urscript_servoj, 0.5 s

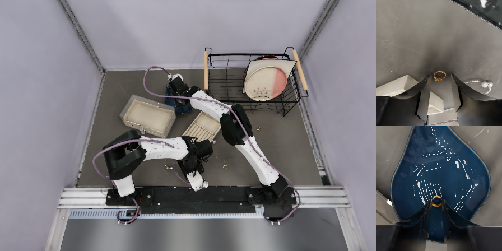R joints 42 148 130 -32 13 16, 478 96 38, 60 26 -76, 38 -93 -2, 20. L joints -66 101 58 -46 5 90, 142 48 15, -9 -5 -100, -42 91 -1, 37. Camera -160 18 946, 48 3 -88, 0 -100 -3
servoj([0.7410, 2.5792, 2.2728, -0.5629, 0.2252, 0.2750]) # right
rq_move(198) # right
servoj([-1.1487, 1.7630, 1.0059, -0.8083, 0.0830, 1.5648]) # left
rq_move(149) # left

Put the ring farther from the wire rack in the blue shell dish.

servoj([0.7318, 2.6287, 2.3310, -0.5463, 0.2846, 0.2848]) # right
rq_move(255) # right
rq_move(147) # left
